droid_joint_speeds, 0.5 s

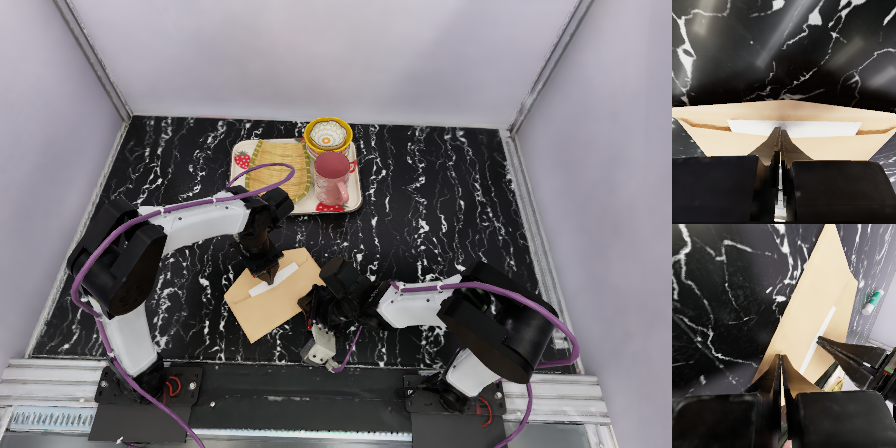R joints 53 92 30 11 -27 -109, 174 13 19, -2 72 -69, 14 69 71, 0. L joints -37 108 70 -54 -2 -75, 235 96 20, 0 5 -100, 61 -79 -4, 0. Camera -128 -50 870, 52 -1 -86, 3 -100 2

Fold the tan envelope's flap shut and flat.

[0.00, 0.00, 0.00, 0.00, 0.00, 0.00, 1.00, 0.27, 0.08, 0.28, -0.16, -0.04, 0.28, 1.00]
